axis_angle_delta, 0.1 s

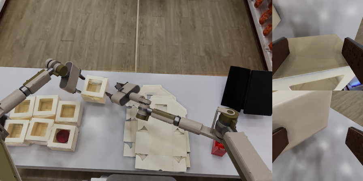R 626 166 134, 50 63 -59, 75 -65 -6, 84. L 635 350 147, 16 -27 -95, 97 -11 20, 78. Camera 17 19 1284, 47 1 -88, 5 -100 2

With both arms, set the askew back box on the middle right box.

right position: -0.2 0.5 3.1; rotation: 0.67 -0.48 0.57 0.7; gripper: 8.4
left position: -0.3 0.3 3.0; rotation: -0.18 -0.66 -0.73 0.2; gripper: 7.6
